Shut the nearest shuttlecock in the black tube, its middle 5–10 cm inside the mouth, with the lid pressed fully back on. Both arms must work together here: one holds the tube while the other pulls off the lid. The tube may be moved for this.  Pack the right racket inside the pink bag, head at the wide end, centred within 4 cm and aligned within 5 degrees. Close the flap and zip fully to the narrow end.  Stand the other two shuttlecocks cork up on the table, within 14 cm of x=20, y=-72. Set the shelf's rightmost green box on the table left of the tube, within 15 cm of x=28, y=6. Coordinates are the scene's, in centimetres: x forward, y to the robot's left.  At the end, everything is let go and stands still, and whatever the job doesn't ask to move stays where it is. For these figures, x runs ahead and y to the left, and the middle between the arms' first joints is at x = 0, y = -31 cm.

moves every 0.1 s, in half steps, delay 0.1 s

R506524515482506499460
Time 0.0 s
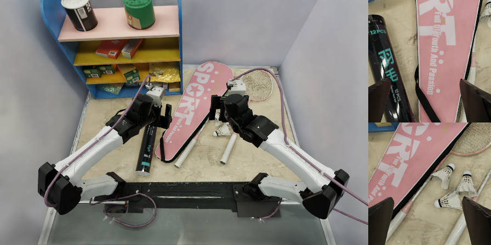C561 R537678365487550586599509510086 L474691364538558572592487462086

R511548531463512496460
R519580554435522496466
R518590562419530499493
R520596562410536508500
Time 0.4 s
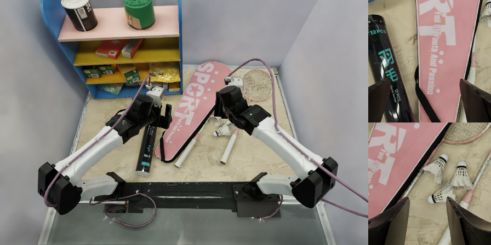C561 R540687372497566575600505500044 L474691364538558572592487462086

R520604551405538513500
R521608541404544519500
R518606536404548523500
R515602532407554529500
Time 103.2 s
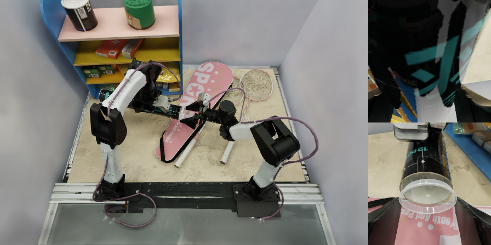C561 R495700372403501526526500597066 L447703384493600501474499404066

R498500498
R495498497
R492498499
R490498500
R490498502
R490504502
R486506502
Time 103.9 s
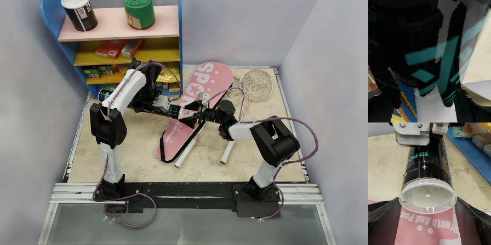C561 R494699372403500526526499597066 L446703384492600501474499403066

R482506503 L504502497
R478504503 L504502497
R476504502 L508502497
R480504499 L512504496
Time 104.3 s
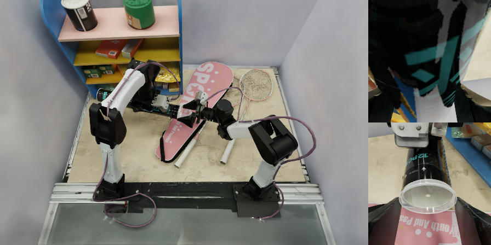C561 R492699373404500527527500596066 L444703385490599501475499403066

R483504495 L515504494499502494490
R487502492 L519504493499504492490
R487498492 L519504493499504492490
R487496492 L517504491497504494490
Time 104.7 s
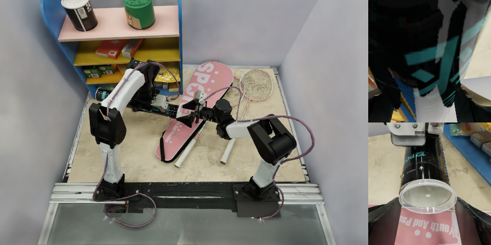C561 R492700374404501528528501596066 L444703385489599502475499403066

R487496492 L517504491497502494490
R493496491 L517504491497502494490
R500494490 L517504491497502494490
R503490491 L515502492497504494490
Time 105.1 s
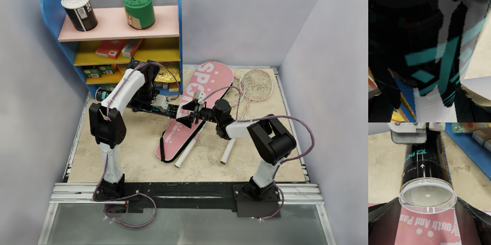C561 R492701373404503527527502596066 L444703385489599501475499403066

R511490490 L515502492497502494490
R515490490 L515502494497502494490
R518490489504496501490 L515502494499502494490
R517492491 L510500496
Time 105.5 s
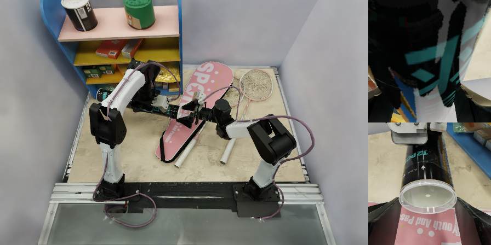C561 R492701373404503527527502596066 L445703385490600501475499403066

R517492491 L508500497
R515490492 L506498497
R515490492 L506496497
R513490492 L504496497
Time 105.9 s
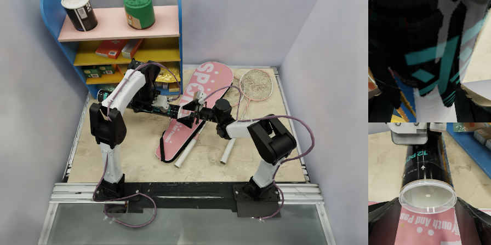C561 R492701373404503526526503596066 L445704385491600501476499403066

R513490492 L504494497
R511490492 L502494498
R509490494 L500494498
R505492495 L496494499
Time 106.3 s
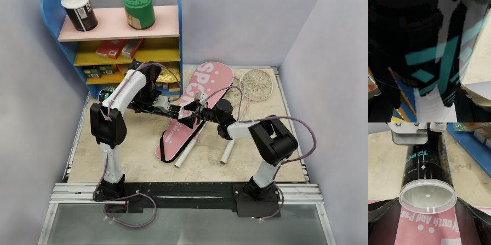C561 R493701372404503526526503596066 L447704384493600501475499403066

R502494498 L492494501
L490496502
L490498502
L490500502
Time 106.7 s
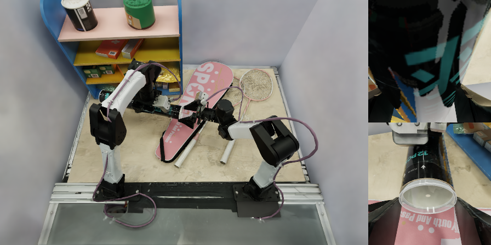C561 R494700372403502526526502597066 L447703384494600501475500403066

L490500502
R510502496 L490500502
R517500495 L492500501
R525502494 L492500501
R521502493 L488498502
R519506493 L483498505501498506490
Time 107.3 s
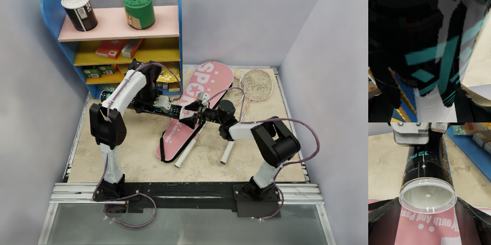C561 R495699371403501526526501597066 L449704384496600501474499404066

R521508493 L479496505501498508490
R525510494 L477496506502498510490
R527510494 L477496506502496510490
R524510498 L481496507503494508490
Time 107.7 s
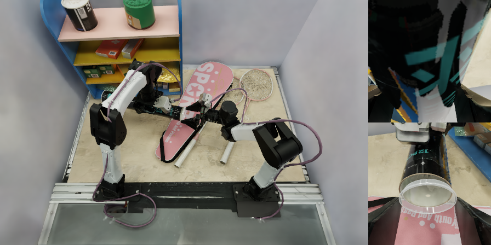C561 R497698370403500525525500597066 L449704383496600499471498404066

R516512499495502497490 L487498508505494505490
R510516500493502497490 L493498509505494503490
R509516503493504497490 L497500509504494501490
R509518503493504497490 L499500506502494500490
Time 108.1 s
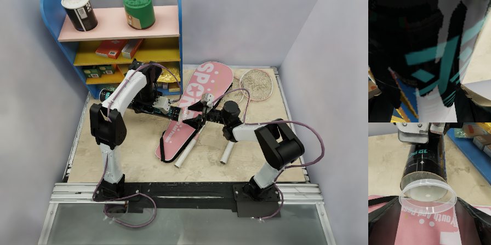C561 R498697369403499524524498597066 L447703383492600500471498404066

R509520503493504497490 L501500506
R509518505493504497490 L501502506
R507514505493504497490 L503502506
R503510504495502497490 L505504503
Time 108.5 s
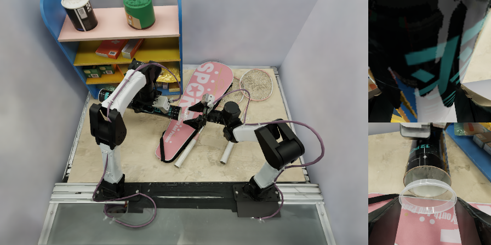C561 R500698370403500525525499597066 L447703383492600501473498404066

R500510500 L505504503
R500508500 L505506503
R500506500 L504506501
L504508501
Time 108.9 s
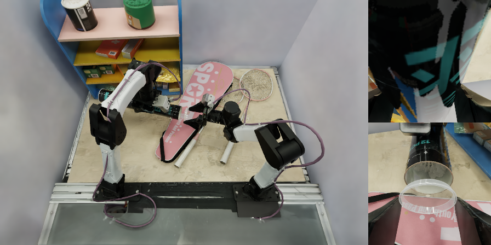C561 R500699369403501525525501597066 L447702384492600501474499403066

L502508500
L502504500
hold
R498496500
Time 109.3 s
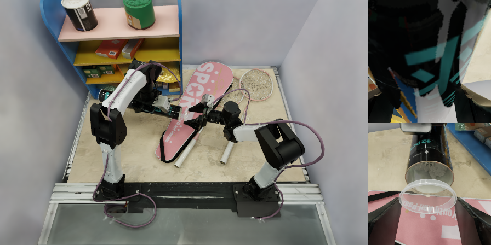C561 R500700369403502525525501597066 L447703384492600500474498403066

R498496502
R498496502
R498496502
R498496500
R492496503
R487496506
R483496511
R478494514
R474496514
R472502513
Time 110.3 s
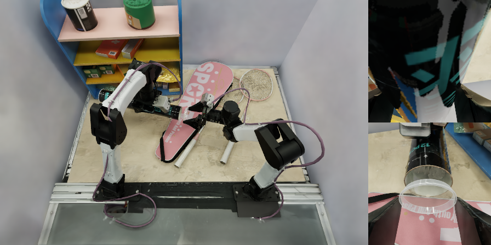C561 R499699370403501525525500597066 L447703384492600500474498403066

R478510512
R483512509
R487510508
R489508508
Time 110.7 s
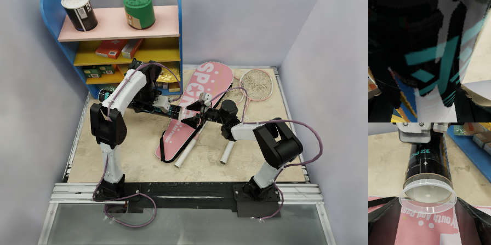C561 R497698371403501525525500597066 L447703384492600500474498403066

R489508508
R489508508
R491508506
R494506503
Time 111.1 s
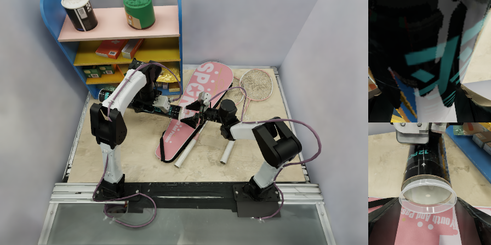C561 R496699371403501525525500597066 L447703384492600500474498403066

hold
hold
hold
hold
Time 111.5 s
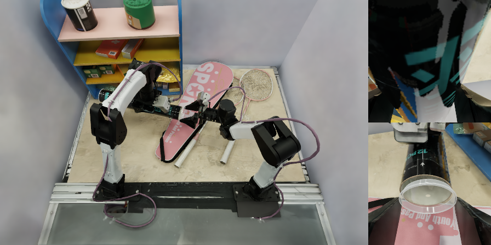C561 R495699372403502525525501597066 L447703384492600501474498403066

hold
R498500498
R493500497
R492500499
R490500500
R490500504
R490500504
R485496504
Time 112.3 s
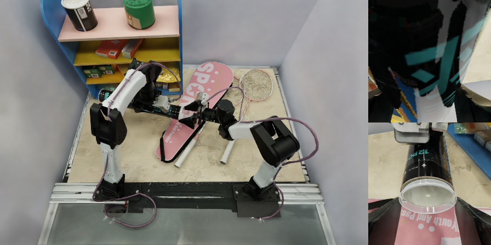C561 R494700372403502525525501597066 L447703384492600501474498403066

R483494505
R479494505
R477492506
R480492503 L506502497
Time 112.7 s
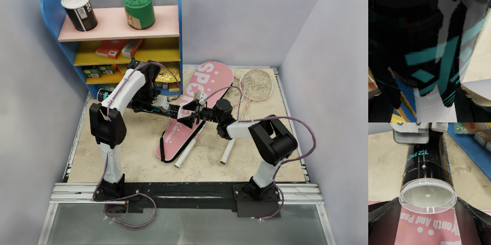C561 R492700372403503525525501597066 L445703384491600501475499403066

R486490500 L512502496
R490488500 L514502496
R490488500 L515502494
R490488500 L515504494
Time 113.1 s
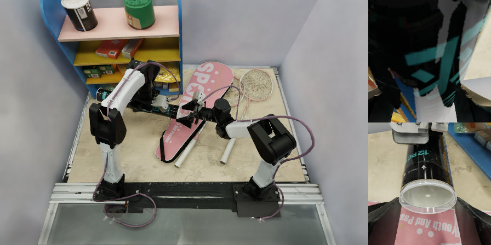C561 R491701373403503526526501597066 L444703385490599501475499403066

R490488500 L514504496
R496488499 L514504496
R503488495 L513502494
R505488495 L513502494
R511490494 L513504494
R517490491 L513504494
R519490491 L514504496
R519490491 L513502494
R517490491 L511502494
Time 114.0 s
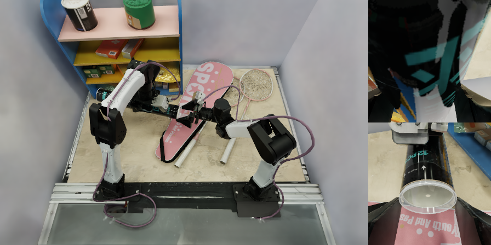C561 R491701373403503526526501597066 L444703385490599501475499403066

R517490489 L510502496
R514490488 L510502496499504494490
R513492490 L508502497
R507494493
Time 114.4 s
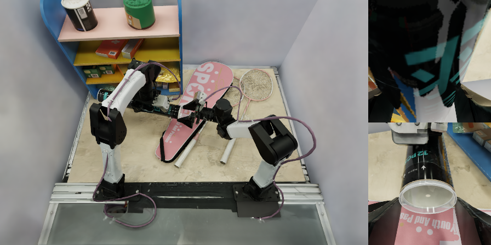C561 R493700373404503527527501596066 L446703384492600501475499403066

R503496495 L496500499
R499498496 L492498499
R499496496 L492496499
R500496498 L492496501
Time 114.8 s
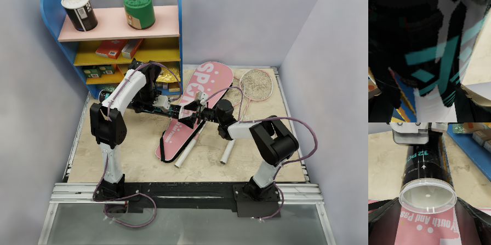C561 R494700372404503526526501596066 L447704384493600500475499403066

R498496498 L492494501
R498494500 L492494501
R498494500 L492494501
R498494500 L492494501
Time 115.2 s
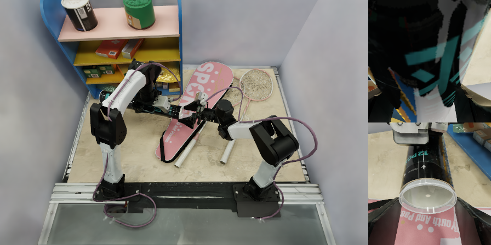C561 R494700372404503526526501596066 L447704384494600500475499403066

R498496500 L492494501
L492496501
L492496501
L492498501
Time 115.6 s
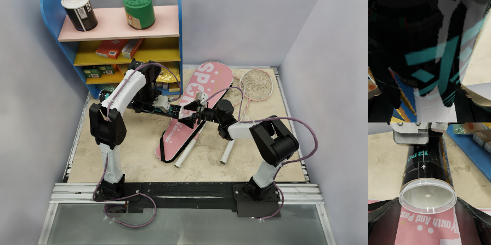C561 R494700372403502526526500597066 L447704384494600501474500403066

L492498501
R510500498 L492498501
R518500497 L492498501
R523500494 L492498501
R523500494 L492498501
R525504494 L490498502499498506490
R527506494 L486496502501498508490
R531508493 L484496503502498510490
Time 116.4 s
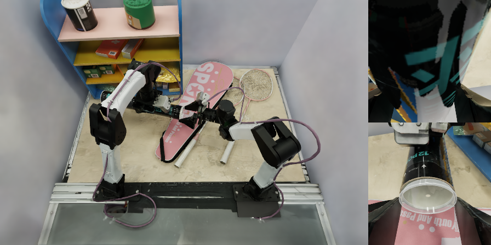C561 R495699371403501526526501597066 L448704384497600500473499404066

R533508493 L484496503502496510490
R534510495 L481496505502496510490
R526510498 L483496505503494508490
R518520497 L491498509505492503490
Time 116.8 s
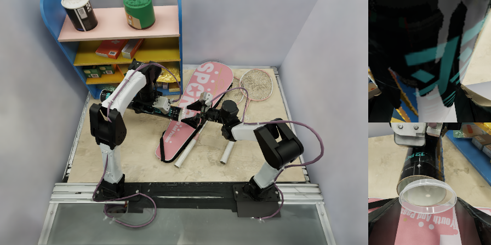C561 R497697370403499525525499597066 L447704383493600499471497404066

R516528497493502495490 L497500509504492499490
R516530497493502495490 L501502508504492497490
R514530500491502493490 L503504506502492498490
R512526500493502495490 L505504505502494498490
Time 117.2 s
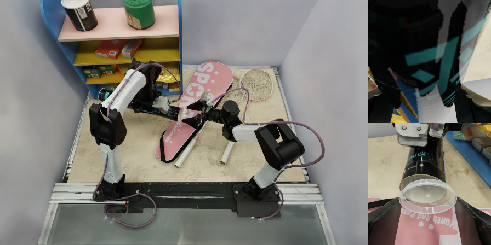C561 R498697370403499525525499597066 L446703383492600500471498404066

R509518503495502495490 L505504505
R504516501495502497490 L505506503
R502514500 L504508501
R500510500 L502508502
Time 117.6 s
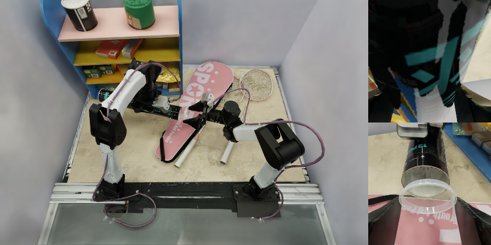C561 R499698370403500526526500597066 L446702383492600501473499404066

R500508500 L502508500
R500506502 L502506500
R500504502 L502506498
L502506498
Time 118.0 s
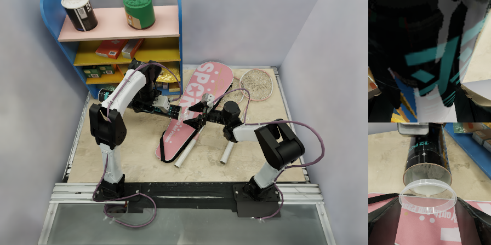C561 R499699370403501526526501597066 L447703384492600501474499404066

L500504498
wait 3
R492504501
R486504502
R482504503
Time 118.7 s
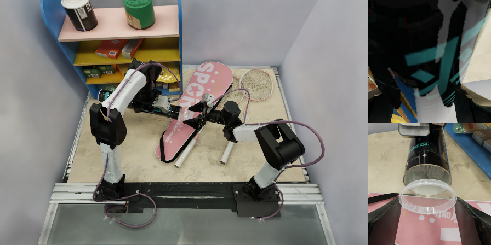C561 R499699370403501526526501597066 L447703384492600501474499404066

R479502507
R475498508
R471492511
R478486514
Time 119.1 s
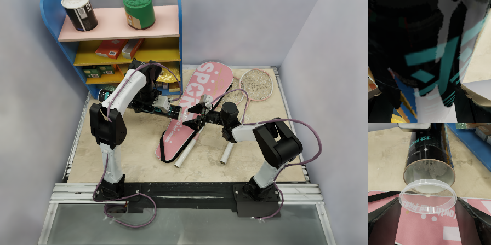C561 R498702369403503525525503597066 L447703384492600501474499404066

R482480515505502503490
R486480514507502503490
R486480514505502503490
R486480512505502503490
R486482512
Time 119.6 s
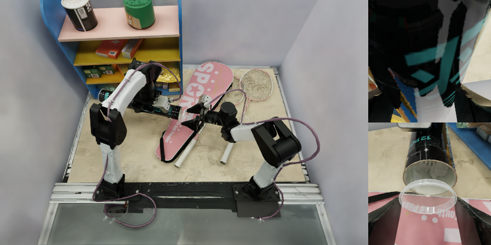C561 R497702370403503525525503597066 L447703384492600501474499404066

R489484510
R493492505
R498496502
hold
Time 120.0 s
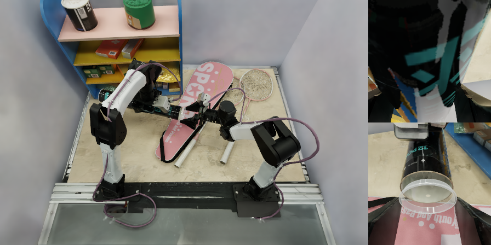C561 R496700371403502526526501597066 L447703384492600501474499404066

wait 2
R496498499
R494496499
R492494499
R492496499
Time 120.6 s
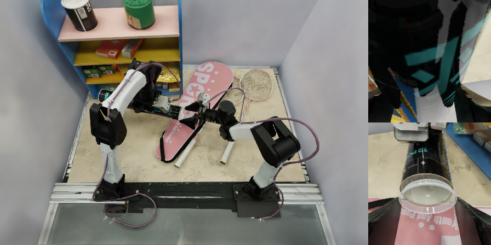C561 R495700371403501526526501597066 L447703384492600500474498404066

R492500501
R492502501
R490500502
R488500500
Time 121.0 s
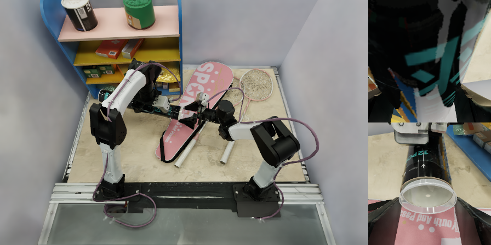C561 R494700371403501526526501597066 L446703384492600500474498403066

R484496503
R483494505
R481492505
R478492503 L504500499
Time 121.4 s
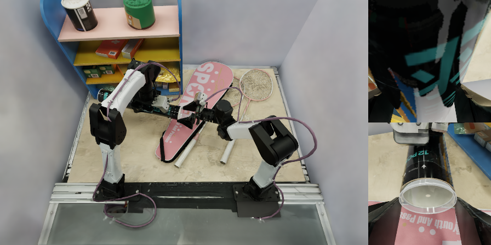C561 R492700372403502526526502597066 L445703384492600500474498403066

R482492503 L508502499
R486490500 L512502498
R488488500 L514502496
R490488500 L514504496499500494490
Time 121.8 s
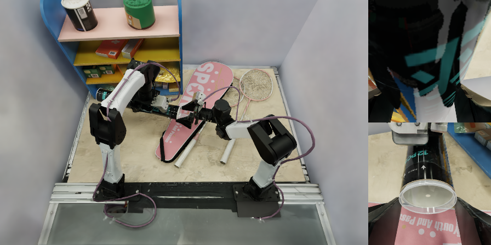C561 R491701372404503526526502596066 L444703384490599501475498403066

R490488500 L514504496499500494490
R490488500 L514502496497502494490
R496486499 L514500496499502494490
R503486495505498503490 L514500498499502494490
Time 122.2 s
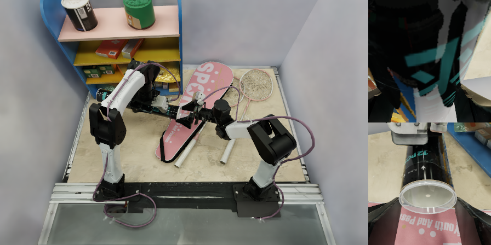C561 R491701372404503527527503596066 L444703384489599501475498403066

R505486495505498503490 L514500498499502494490
R511486492505498503490 L514500498499502494490
R517488491505498503490 L514500498
R519488491505498503490 L514500498
R519488491505498503490 L512500498
R517488491505498503490 L512500498
R517490489 L510500498
R515490490 L510500498
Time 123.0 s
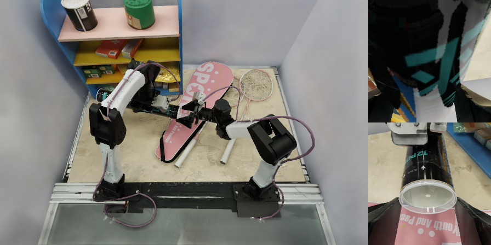C561 R492701373404503527527502596066 L445703384491600501475499403066

R513492490 L508498499
R509494491
R503496495 L496498501
R501498496 L494496501
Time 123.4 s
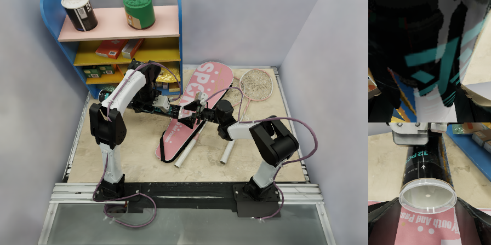C561 R493700372404502527527501596066 L447704384494600501474499403066

L492496501
L492496501
L492496501
L492496501
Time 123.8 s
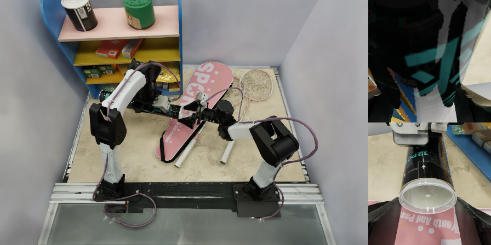C561 R494700372404502527527501596066 L447704384494600500474499403066

L492496501
R509500494 L492496501
R517498493 L492496501
R523500492 L492496501
R519500495 L488496504
R519502495 L483496505503498506490
R519504495 L479494507503498508490
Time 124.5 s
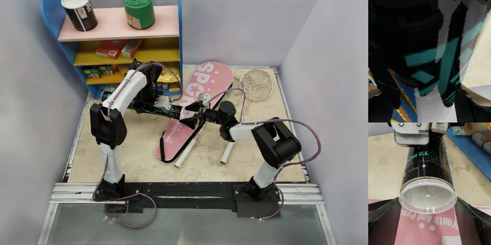C561 R495699371404501527527501596066 L449704383496600500473499404066

R523506492 L479494507503498508490
R525506494 L479494507503496508490
R524510498 L479496505503496508490
R519514503495502497490 L483496505503496506490
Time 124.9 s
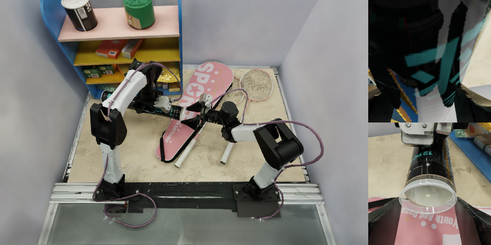C561 R497697369403499524524499597066 L448704383495600500472498404066

R515518506495504495490 L488496504503496504490
R511518506493504495490 L492498501
R511518506493504495490 L494498501
R511520508493504495490 L496498501
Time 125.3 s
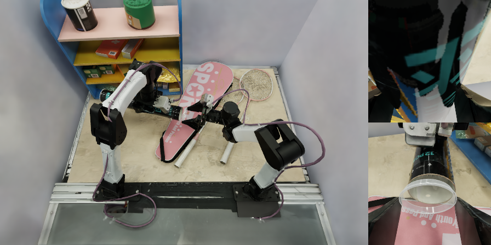C561 R498697368403499524524499597066 L447704384493600501472499404066

R511520508493506495490
R509520509493506495490
R507520505493504495490
R504516501495502497490
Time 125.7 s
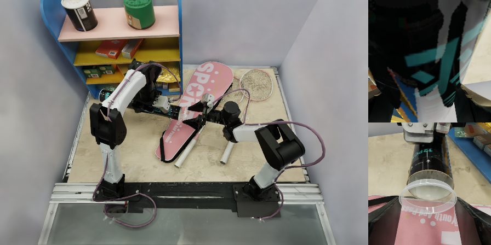C561 R499698369403500524524500597066 L447704384493600501473499404066

R502510502
R502506502
hold
hold
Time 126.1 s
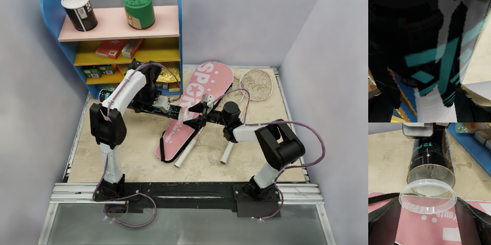C561 R499699369403501525525501597066 L447704384493600501473499404066

hold
R493502505
R487502508
R483502511
R482502515
R477502518500502498490
